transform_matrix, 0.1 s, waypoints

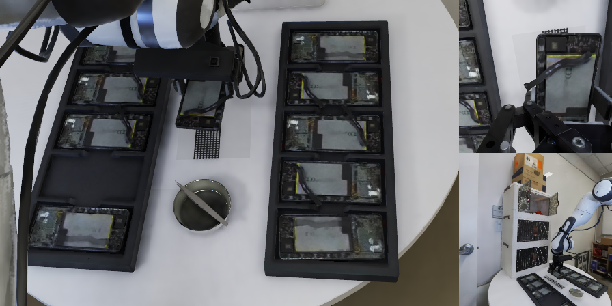R 620 -27 76, -1 0 -100, 8 100 0, 71. Camera 0 -207 864, 53 14 -83, 8 -99 -12
matrix: -0.996 0.084 -0.010 0.620 0.084 0.996 -0.001 -0.027 0.010 -0.002 -1.000 0.076; gripper: 0.071

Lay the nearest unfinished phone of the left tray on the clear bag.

matrix: -1.000 -0.020 -0.005 0.641 -0.020 1.000 -0.001 -0.031 0.005 -0.001 -1.000 0.030; gripper: 0.049
